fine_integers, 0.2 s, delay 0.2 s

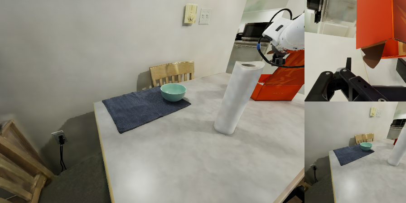R 532 -194 270, 48 -80 -36, -36 20 -91, 75. Camera 257 599 373, 77 -39 -51, -47 -88 -2
53200,-19351,27014,-8903,22775,-16563,7477

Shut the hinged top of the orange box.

53113,-19228,27095,-8901,22742,-16581,1486
